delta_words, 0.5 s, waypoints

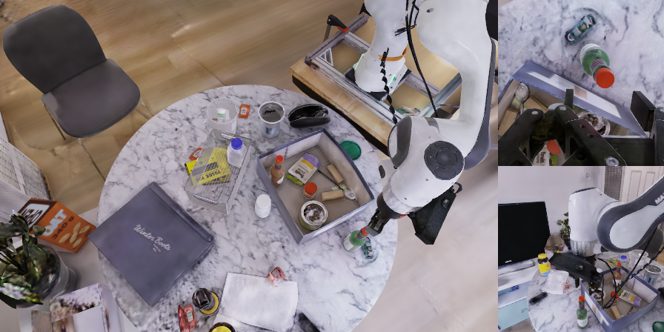R 341 842 268, -1 100 -1, -60 -2 -80, 61. Camera 1073, 0 89 46, 100 0 0

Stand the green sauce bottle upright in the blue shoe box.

R left 4 down 79 near 11 tipaway 1 cw 1 tipright 1 close 1
